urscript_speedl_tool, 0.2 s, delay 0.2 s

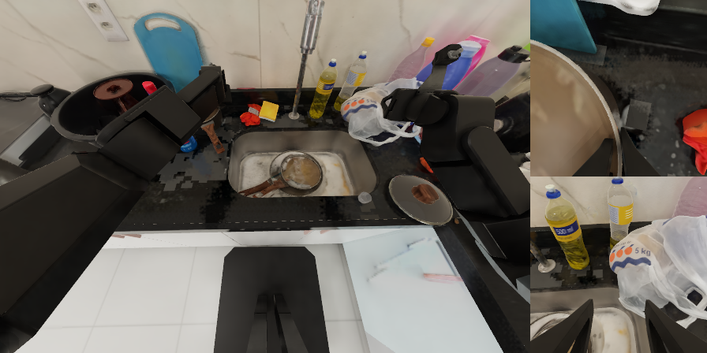R 353 257 382, 6 46 89, 100 1 -7, 44. L -196 399 573, -18 89 43, 97 10 22, 5. Base. Camera 479, -1 87 50, 100 1 0

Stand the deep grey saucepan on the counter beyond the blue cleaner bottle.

speedl(in_tool([0.000, 0.000, 0.000, 0.00, 0.00, 0.00]), a=5) # right
rq_move(139) # right
speedl(in_tool([0.005, -0.001, -0.002, 0.00, 0.00, 0.00]), a=5) # left
rq_move(254) # left
set_base([0.000, 0.000, 0.00])
